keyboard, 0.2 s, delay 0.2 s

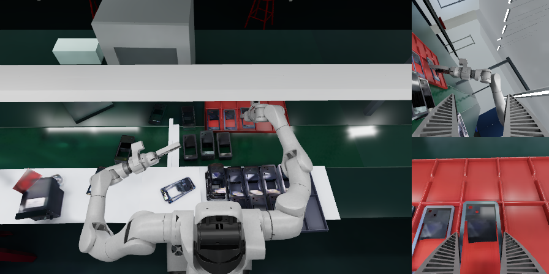R 273 1224 923, -3 83 55, 100 3 2, 75. L -124 1032 604, 90 -16 39, 3 -90 -43, 90. Camera 1279, 1 85 53, 100 -1 0

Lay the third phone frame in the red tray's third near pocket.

R> w1 x10
